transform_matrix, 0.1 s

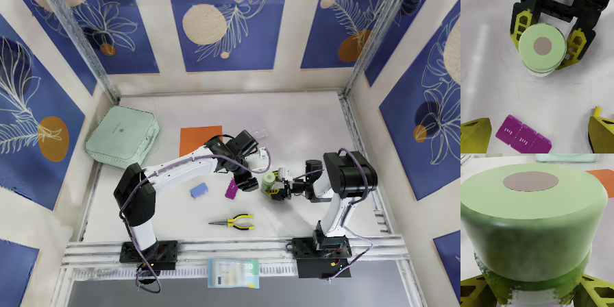R 236 -138 33, 18 96 -23, 98 -19 -2, 50. L 227 -68 138, 8 -45 -89, -98 -19 1, 70. Camera -160 -5 959, 51 1 -86, -2 -100 -3
right matrix: 0.060 0.982 0.180 0.236 0.227 -0.189 0.955 -0.138 0.972 -0.017 -0.234 0.033; gripper: 0.050
left matrix: 0.178 -0.981 0.079 0.227 -0.871 -0.194 -0.452 -0.068 0.459 0.011 -0.889 0.138; gripper: 0.070

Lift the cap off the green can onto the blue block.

right matrix: 0.063 0.983 0.173 0.235 0.219 -0.183 0.958 -0.138 0.974 -0.022 -0.227 0.035; gripper: 0.043
left matrix: 0.151 -0.984 0.093 0.233 -0.814 -0.177 -0.553 -0.097 0.561 0.008 -0.828 0.144; gripper: 0.071
